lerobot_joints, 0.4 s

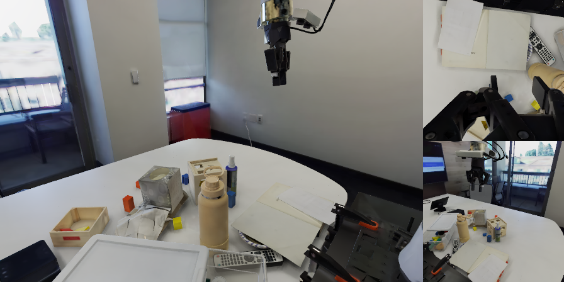R joints -5 -8 -13 -119 -2 102 -23, 439 -159 506, -17 5 -98, -7 100 6, 46. Camera 120 524 595, 62 -70 -36, -76 -65 -2
{"j1.pos": -5.5, "j2.pos": -8.0, "j3.pos": -13.3, "j4.pos": -119.2, "j5.pos": -2.2, "j6.pos": 101.9, "j7.pos": -23.4, "grip.pos": 52}

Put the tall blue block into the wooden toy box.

{"j1.pos": -5.3, "j2.pos": -6.9, "j3.pos": -13.4, "j4.pos": -127.4, "j5.pos": 0.4, "j6.pos": 116.8, "j7.pos": -23.8, "grip.pos": 53}
